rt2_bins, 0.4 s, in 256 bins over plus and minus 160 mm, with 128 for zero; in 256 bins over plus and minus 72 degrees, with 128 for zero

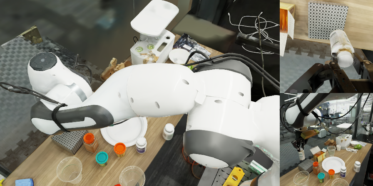R 758 219 219, 22 8 -97, -19 98 4, 27. Camera 242 396 978, 34 -49 -80, -82 -57 0

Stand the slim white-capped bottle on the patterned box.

0 129 130 94 128 129 128 254
